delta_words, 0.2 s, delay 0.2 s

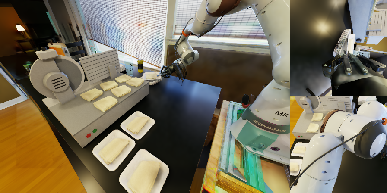R 107 416 866, -85 52 0, -52 -85 1, 8. Camera 473, -2 59 80, 100 4 0

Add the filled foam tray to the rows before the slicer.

R left 1 near 2 tipleft 5 open 1
